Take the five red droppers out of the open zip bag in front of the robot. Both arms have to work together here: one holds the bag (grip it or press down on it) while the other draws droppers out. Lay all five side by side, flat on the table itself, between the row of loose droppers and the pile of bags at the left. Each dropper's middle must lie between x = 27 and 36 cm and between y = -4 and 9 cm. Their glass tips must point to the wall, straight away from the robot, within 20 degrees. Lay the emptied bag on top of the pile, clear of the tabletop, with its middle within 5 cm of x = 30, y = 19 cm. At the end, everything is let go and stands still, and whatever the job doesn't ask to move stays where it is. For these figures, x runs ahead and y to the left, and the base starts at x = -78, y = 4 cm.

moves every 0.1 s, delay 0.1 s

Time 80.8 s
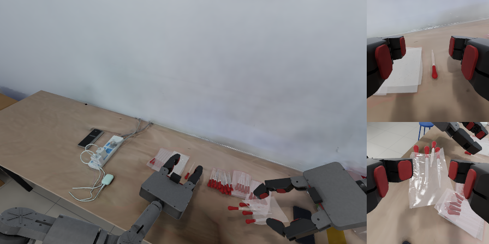C541 R575663314417556498498499600054e667604249 L508681379538538584586520453106e402614287 E500541

L520474496517511509500e505494507
L531465488524516512500e507492509
L540460475528521514500e507489511
L546462459531526515500e506488513
L548471442532529515500e507487513
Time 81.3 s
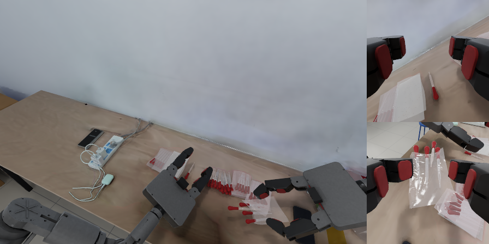C541 R575663314417556498498499600054e667604249 L523665371557515581563556446106e405611291 E500541

L543485426531531514500e508488512
L532499417528531514500e507489511
L519510416524529512500e505490509
L507518425519525510500e505492507
L499519441513519508500e503493506
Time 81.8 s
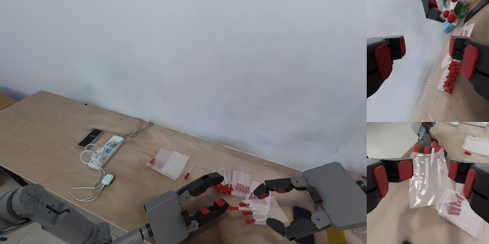C541 R575663314417556498498499600054e667604249 L539664330591500542517591463106e408605297 E500541

L497512465507512505500e501495504
L499504487503505502500e500498502
L500501498
hold
hold
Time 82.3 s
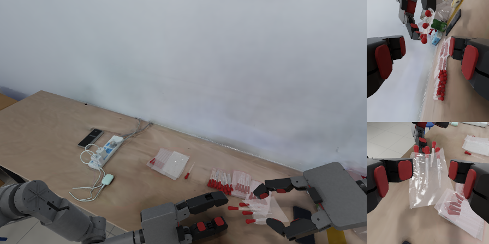C541 R575663314417556498498499600053e667604249 L539668318596502528506595470106e409603299 E500541

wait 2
L505497500
L511495500
L513495499
L513495499
L513495500
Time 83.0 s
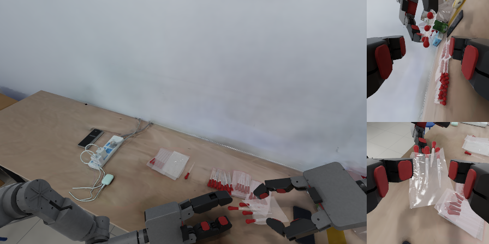C541 R575663314417556498498499600053e667604249 L543666318596502528507595470106e411602299 E500541

L513494500
L513494500500499501500
L513495499
L507497500
L501499500500500500460
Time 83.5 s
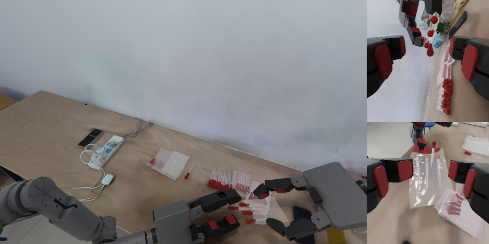C541 R575663314417556498498499600053e667604249 L550663317596503529506595470106e414601300 E500541

L499500500500500500460
L500500500500500500460
L500500500500500500460
L499500500500500500488
L499500500500500500485
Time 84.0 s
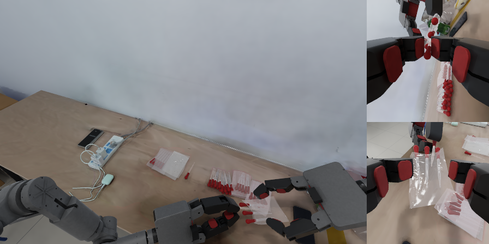C541 R575663314417556498498499600053e667604249 L550663317596503529506595470009e414600300 E500541

hold
hold
L494500500
L489501501
L489501501
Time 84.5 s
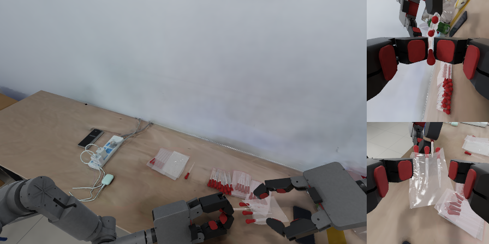C541 R575663314417556498498499600053e667604249 L548663318596503529506595470002e413600300 E500541

L490500501
L490500501
L491500501
L493500500
L493500501
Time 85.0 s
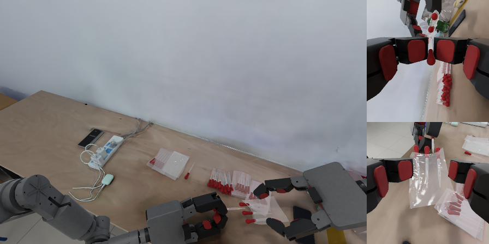C541 R575663314417556498498499600053e667604249 L543663318596503529506595470002e409600301 E500541

L494500500
L495500500
L494495500
L492491501
L491489501
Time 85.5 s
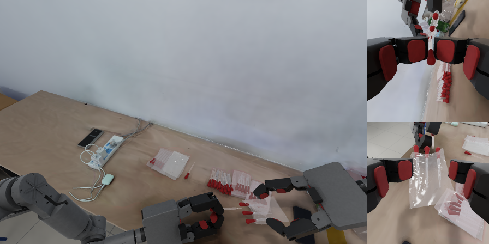C541 R575663314417556498498499600053e667604249 L540662318596503529506595470002e407599301 E500541

L493492501
L497496501
hold
hold
hold
